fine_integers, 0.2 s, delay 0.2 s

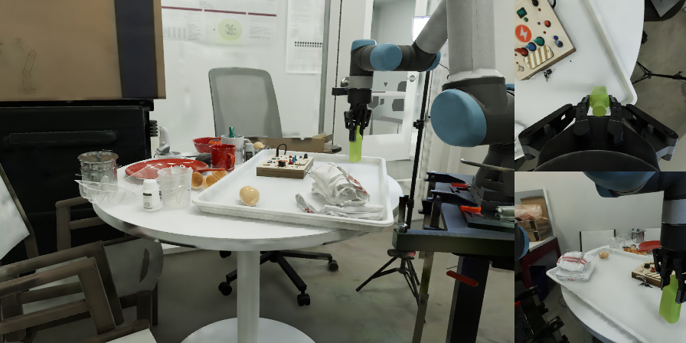R 385 -311 119, 0 0 -100, -42 -91 0, 37. Camera 264 986 320, 33 -91 -25, -94 -34 1
38465,-31074,11856,-30617,6827,-22,3733

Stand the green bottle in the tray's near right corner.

38224,-31173,9139,-30642,6751,-19,4
